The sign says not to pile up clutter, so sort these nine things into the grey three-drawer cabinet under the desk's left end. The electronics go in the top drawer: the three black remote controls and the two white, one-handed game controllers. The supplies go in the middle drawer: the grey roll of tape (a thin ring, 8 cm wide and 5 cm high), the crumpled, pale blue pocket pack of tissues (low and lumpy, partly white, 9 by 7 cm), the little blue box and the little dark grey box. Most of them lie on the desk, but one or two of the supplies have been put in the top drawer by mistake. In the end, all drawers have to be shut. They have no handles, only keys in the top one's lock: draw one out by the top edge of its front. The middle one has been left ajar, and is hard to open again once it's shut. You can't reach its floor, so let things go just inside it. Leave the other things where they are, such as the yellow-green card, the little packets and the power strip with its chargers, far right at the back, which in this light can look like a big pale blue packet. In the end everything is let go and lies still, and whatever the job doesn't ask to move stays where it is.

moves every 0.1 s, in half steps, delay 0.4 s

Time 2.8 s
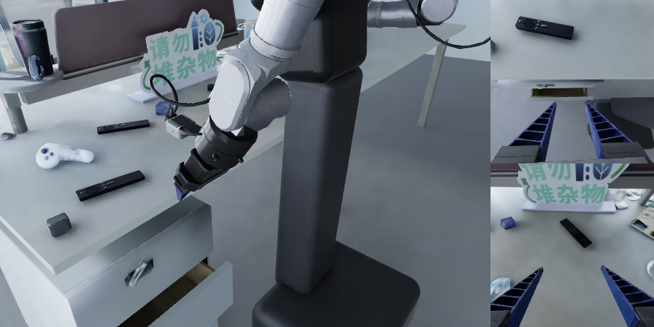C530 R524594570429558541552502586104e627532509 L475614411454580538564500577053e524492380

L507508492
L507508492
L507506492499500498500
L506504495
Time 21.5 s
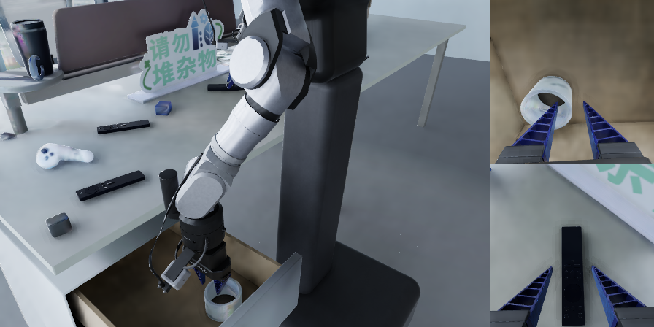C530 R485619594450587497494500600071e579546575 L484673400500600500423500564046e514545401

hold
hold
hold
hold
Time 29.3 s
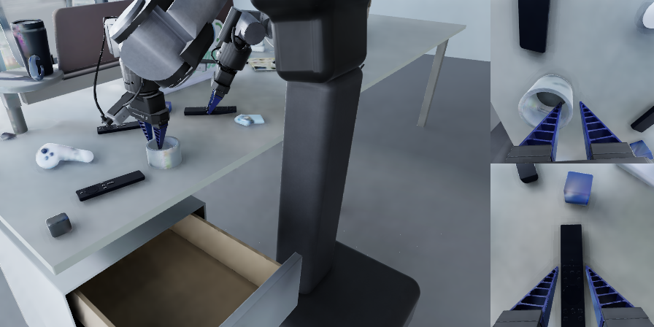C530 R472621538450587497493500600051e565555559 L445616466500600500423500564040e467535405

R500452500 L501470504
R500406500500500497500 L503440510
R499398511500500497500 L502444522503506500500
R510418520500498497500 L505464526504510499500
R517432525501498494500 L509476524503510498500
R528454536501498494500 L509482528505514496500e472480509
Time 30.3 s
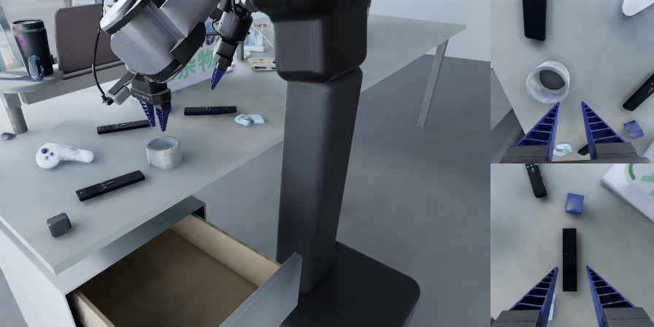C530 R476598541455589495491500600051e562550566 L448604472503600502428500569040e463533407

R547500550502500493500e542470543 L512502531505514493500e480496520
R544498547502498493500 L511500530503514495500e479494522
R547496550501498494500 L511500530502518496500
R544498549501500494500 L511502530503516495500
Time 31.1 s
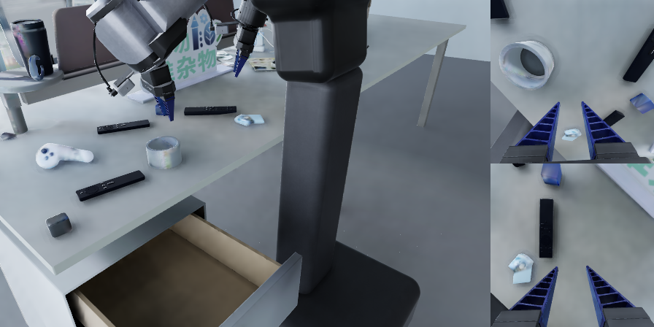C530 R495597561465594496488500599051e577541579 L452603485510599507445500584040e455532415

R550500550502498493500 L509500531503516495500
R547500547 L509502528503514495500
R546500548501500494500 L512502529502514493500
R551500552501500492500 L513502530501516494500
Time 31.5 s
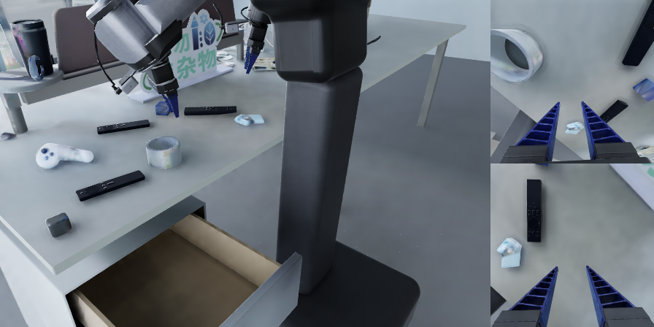C530 R504597569469595496487500599051e585536583 L455603490515599508454500589040e453533420

R546500548502500493500 L512500531501516494500
R546500548501500494500 L513500530502516493500e484494535
R550500550499498493500 L512502531502516493500e483492536
R547500550502500493500 L508502527501514494500
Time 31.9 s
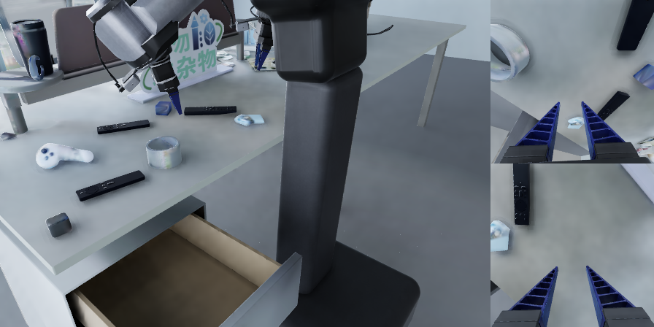C530 R515597579474596496485500599051e593529586 L457604497520598508465500594040e451533427

R547500547502500493500 L511500530501514494500
R552500550501498492500 L512500531501516494500
R547500550502500493500 L513500530501514494500
R546500548502500493500 L512502529499514493500
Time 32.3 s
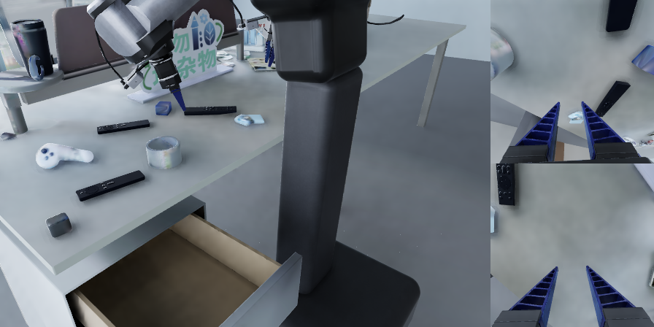C530 R523597587478597496483500599051e599523587 L460604502525597507475500597040e449533434

R550500550502500493500 L513502533499516493500e490490546
R547498550502500493500 L512502531501514494500e488486543
R548498549501500494500 L510502535500508497500
R551500552501500494500 L514502540
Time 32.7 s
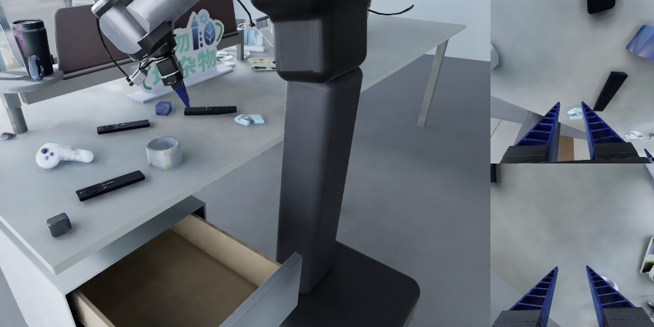C530 R534597598483599496481500598051e605517588 L462604509530595504487500599040e448534443

R548500549502500493500 L515500539500502500500
R547500547502500493500 L514500537
R550500550502498493500 L515502542
R547500547502500493500 L514502537
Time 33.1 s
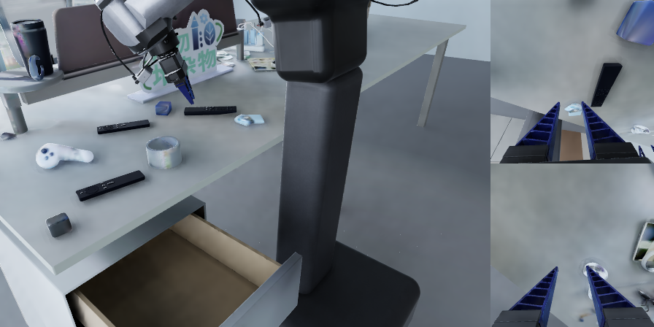C530 R543597608488599497480500598051e608512588 L465604517534594502493500600040e447533451

R547498547502500493500 L514502537e502490539
R547498547502500493500 L512500539e502488539
R543498542501500494500e502502499 L512500534
R528500526e500506497 L509502521
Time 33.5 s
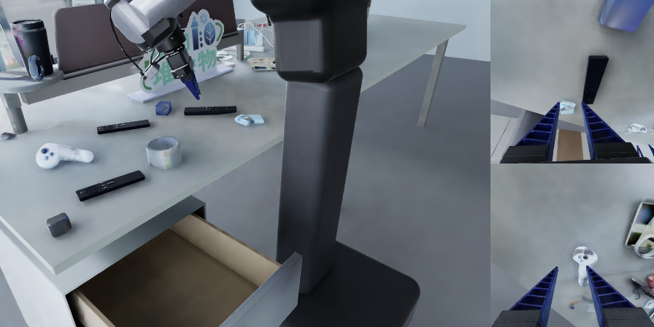C530 R553597617492600498479500598051e610509588 L469604525533594502494500600040e449533460

R519510518500502497500 L508502519
R515518516502500496500 L506502521
R513520513 L506500521
R510516510500500497500 L504502515
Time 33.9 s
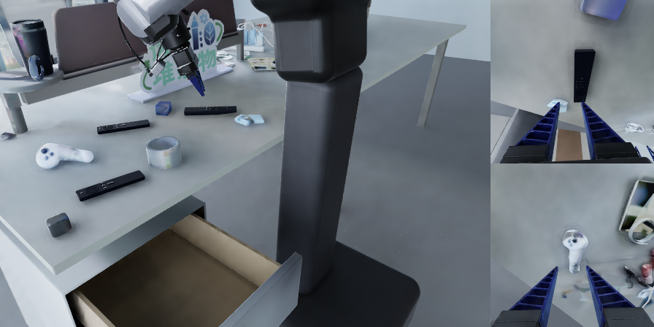C530 R560597624496600499478500597051e610508588 L471604531533594502494500600040e450532465

R509512508 L504502512
R507510505 L502502509
R507508505500498497500 L502500509
R505508506 L502500509
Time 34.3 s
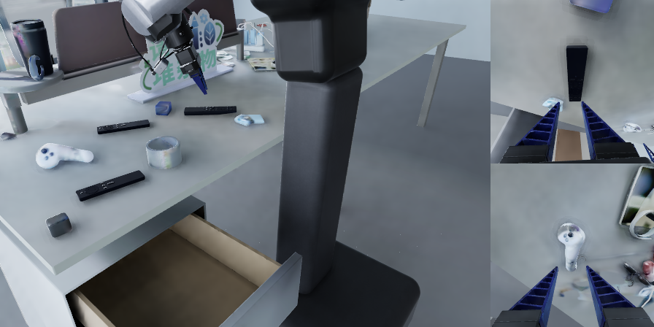C530 R563601627498600500478500598051e610510588 L472604535533594502494500600040e451532469

R505508506 L505502509
R507510505 L502502509
R505506503 L501502504e495490507
Le495490504
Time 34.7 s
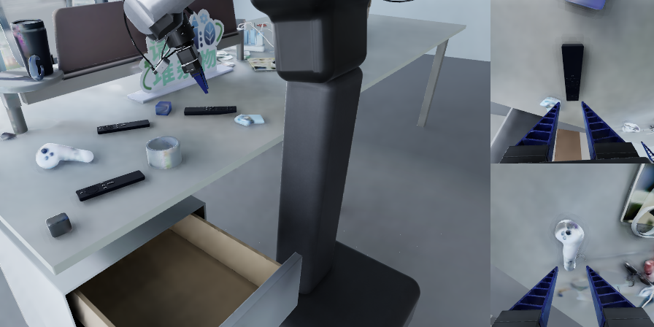C530 R564603628500600500477500597051e609511588 L473604537533594502494500600040e452531471

L496502498
hold
hold
hold
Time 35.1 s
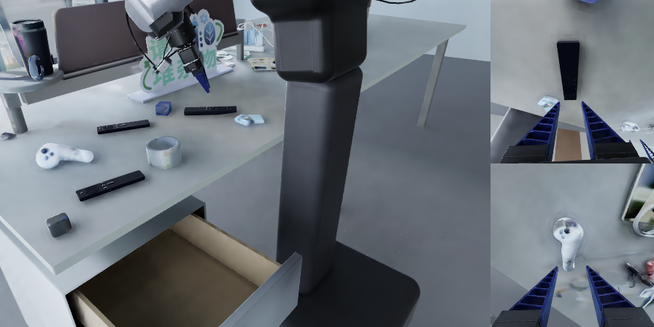C530 R565604629500600500477500597051e609512588 L474604538534594502494500600040e452531472

hold
R489524493502504499530 L500528500499500498529
R481544489502508499530 L500550500499500498529
R479548483497508500519 L503554498499500498518
R489524493 L502530496
R496520498 L503524498
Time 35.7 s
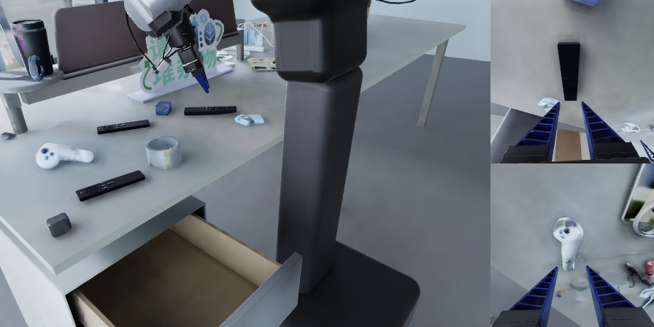C530 R565605629500600501479499598063e608513588 L473605538533594502494500600051e452531473

R500524500 L503526500
R500528497 L503528498
R500522500 L502522499
R500516500 L502518499
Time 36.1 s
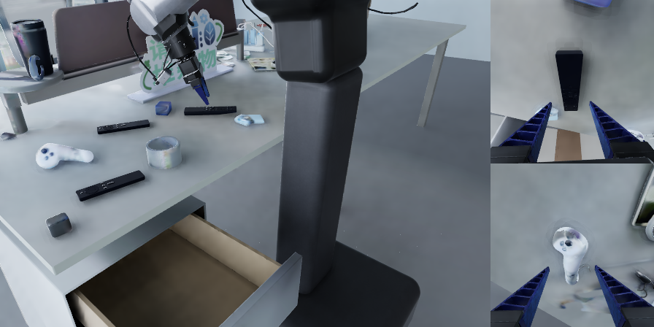C530 R562612627500600500482500598082e605518587 L473613538534594502494500600069e454533474

R500514500 L503516500
R498512501 L504514499
R499512498 L504514499
R500512500 L502514499
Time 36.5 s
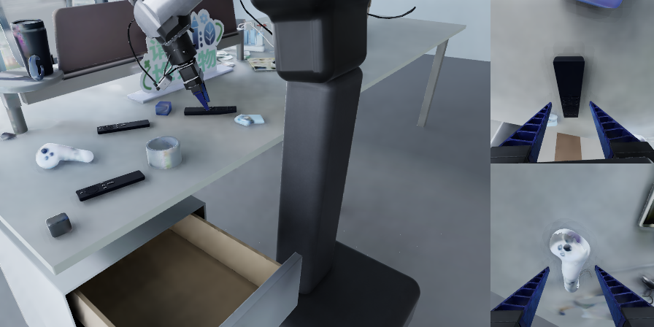C530 R563616627500600500482501598082e604520587 L473617538534594502494500600069e456534475

R500512500 L502512499
R500506500 L502508499
L503504500
hold
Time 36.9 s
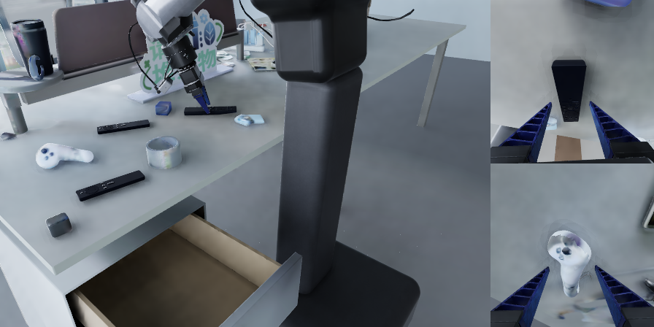C530 R563619627500600500482500598082e603522586 L473620538534594502494500600069e457535475

hold
hold
R500500500500500500460 L503500500502502499460
R500500500500500500460 L502500499500500500460
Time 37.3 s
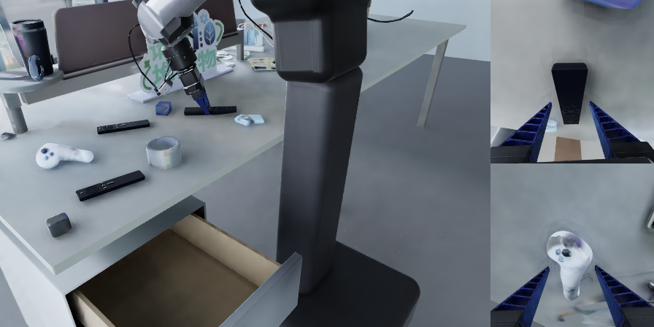C530 R563620627500600500482501598082e603522586 L473621537534594502494501600069e457535476

R500500500500500500460 L502500499500500500460
R500500500500500500460 L500500500500500500462
R500500500500500500460 L500500500500500500463
R500500500500500500460 L500500500500500500463
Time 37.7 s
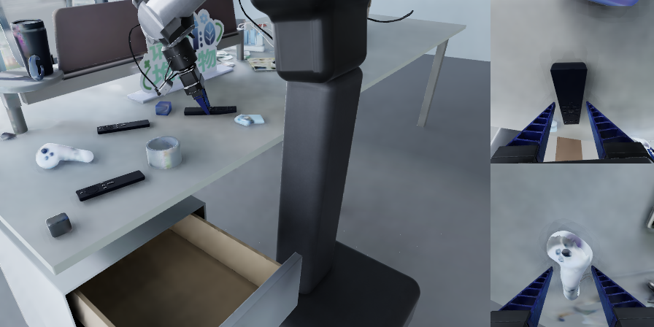C530 R563620627501600500482501598053e603522586 L474621537534594502494500600038e457535476

hold
hold
hold
hold
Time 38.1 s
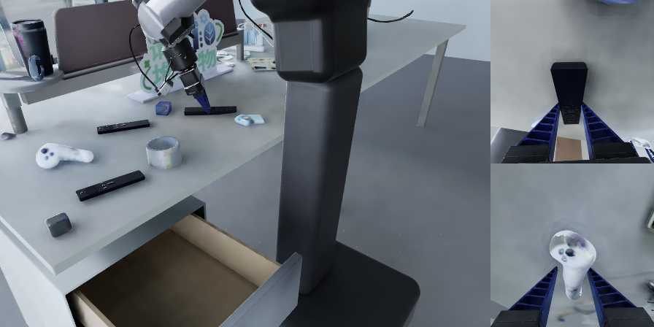C530 R563620627501600500482501598053e603522586 L474621537534594502494500600038e457535475

R496466498 L499452496
R495430497 L500404490500498500490
R481422489 L498406466506496501490
R472434474 L502430438506494501490
R464460464 L504468421503494500490
R464478467 L506486429506498498490
R465488469 L505498435506498498490
R466494466 L502498435506496498490e501508420
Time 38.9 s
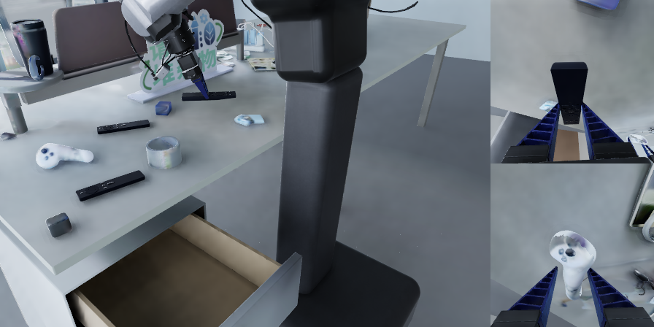C530 R560608625501600500483501598053e605517588 L473606532534594504491500600038e450532466

R463498466 L502498432505496496490e507506418
R464498464 L501498436503498498490
R464498467 L502498438505498496490
R463498466 L504498433508498497490
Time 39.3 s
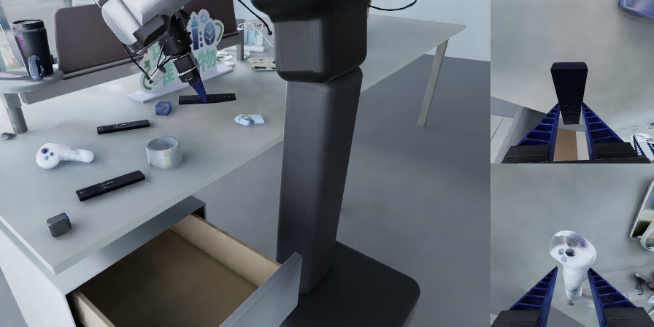C530 R554604618501600500483500598053e605516588 L473604517534594507488497599038e447532448

R464500464 L501500433
R466498466 L502498435503496498490
R464498464 L501500433506496498490
R464498467 L502502435504496499490
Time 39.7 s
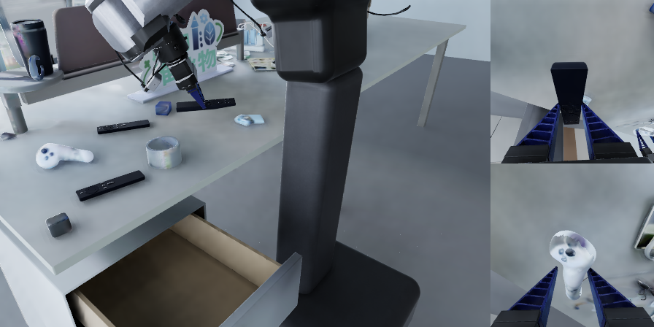C530 R547604611501600500483500598053e601519589 L473603504536593511486493599038e448531432

R464500467 L502500435502494499490
R463500466 L501500430500492500490
R464498464 L501502433500492500490
R466498466e471500508 L505502435497490500490e524464450
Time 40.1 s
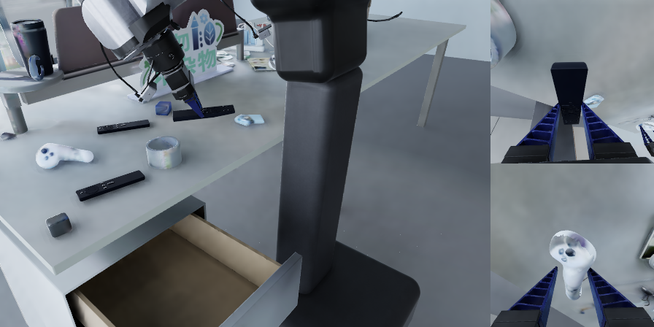C530 R539604603501600499482501598053e596523589 L474604489537592516483490598038e451524415

R463498466e467498510 L501504430493488501490e524462453
R465498469 L502504435492488499490
R466498466 L499504434487484500490
R464500464 L500504429484482500490
